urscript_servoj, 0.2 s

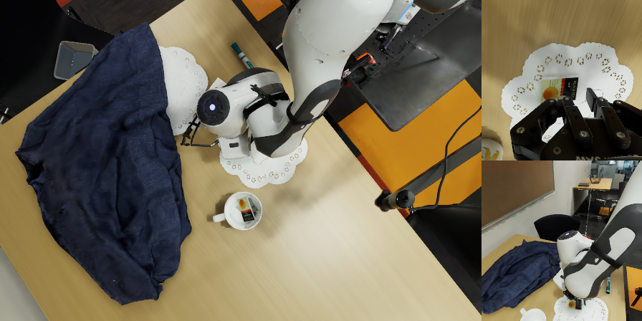R joints 21 39 -15 -122 27 145 -119, 486 50 26, -22 7 -97, -95 -22 20, 30. Camera 655 226 1129, -9 -11 -99, -79 62 0
servoj([0.3692, 0.6814, -0.2632, -2.1308, 0.4763, 2.5260, -2.0822])
rq_move(168)

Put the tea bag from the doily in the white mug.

servoj([0.3536, 0.7017, -0.2474, -2.1182, 0.4981, 2.5508, -2.0988])
rq_move(167)
